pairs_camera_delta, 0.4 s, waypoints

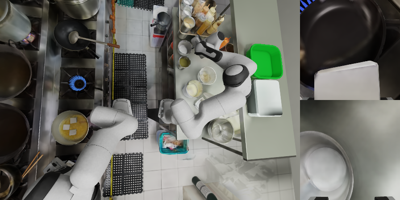R 426 -478 1033, -28 -7 96, 59 77 24, 40. L -622 497 822, -15 8 99, -73 -68 -5, 48. Camera 1045, 15 -9 -98

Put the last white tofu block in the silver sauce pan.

R: rotation rx=+0.1 ry=+0.0 rz=+0.0 grip=-1 | L: position x=+18 y=-162 z=+17 rotation rx=-4.4 ry=+2.2 rz=+27.0 grip=+1
